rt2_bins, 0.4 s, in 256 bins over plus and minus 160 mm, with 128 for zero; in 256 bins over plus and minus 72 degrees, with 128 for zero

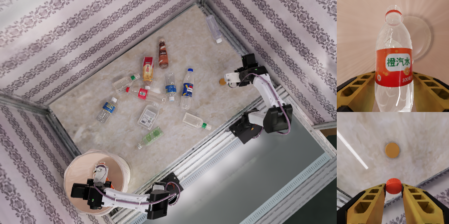R 229 -402 86, 22 -4 -97, 87 -44 21, 29. L 218 518 180, 19 15 -97, -69 -68 -24, 54. Camera 148 148 1368, 12 -9 -99, -61 -80 0

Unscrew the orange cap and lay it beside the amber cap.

0 127 125 109 127 128 128 255 129 121 97 124 134 124 217
